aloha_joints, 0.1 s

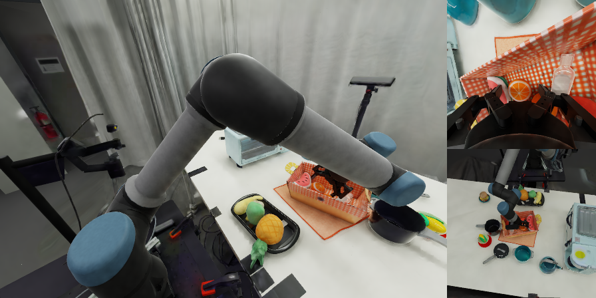R joints -209 -44 79 -115 -65 -23, 716 -124 48, 7 44 -90, -12 -89 -44, 84. Camera 105 -327 558, 49 73 -48, 80 -60 -10
[-3.645, -0.770, 1.381, -2.010, -1.141, -0.400, 0.99]

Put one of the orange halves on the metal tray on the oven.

[-3.642, -0.769, 1.383, -2.013, -1.141, -0.398, 0.50]
